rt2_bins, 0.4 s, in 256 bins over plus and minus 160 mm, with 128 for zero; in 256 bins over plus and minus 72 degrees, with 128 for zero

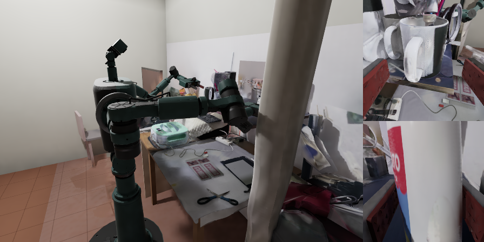R 761 -178 406, 97 26 0, 26 -97 0, 42. L 605 327 434, 28 -94 -21, -96 -29 1, 62. Camera -37 -916 680, 35 87 -34, 93 -37 0

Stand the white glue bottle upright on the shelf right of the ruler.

0 128 128 127 128 128 128 61 128 128 128 128 128 128 72
